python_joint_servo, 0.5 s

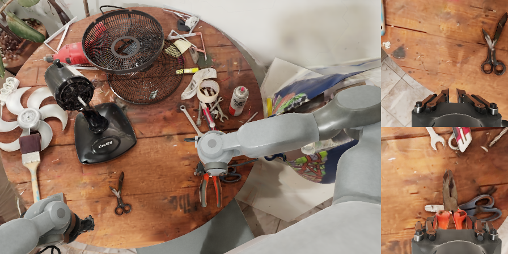R joints 4 42 -70 114 154 8 73, 314 -136 42, 0 0 -100, -39 -92 0, 61. L joints 121 41 -45 -115 -140 24 -30, 307 299 80, 0 0 -100, -11 -99 0, 16. Camera 135 22 1075, 34 -15 -93, -41 -91 0
right.servo_j([0.071, 0.732, -1.217, 1.991, 2.685, 0.133, 1.269])
right.gripper.move(0.061)
left.servo_j([2.117, 0.709, -0.779, -2.012, -2.442, 0.421, -0.521])
left.gripper.move(0.016)

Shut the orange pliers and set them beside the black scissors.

right.servo_j([0.077, 0.975, -1.217, 1.903, 2.685, 0.133, 1.327])
right.gripper.move(0.020)
left.gripper.move(0.015)
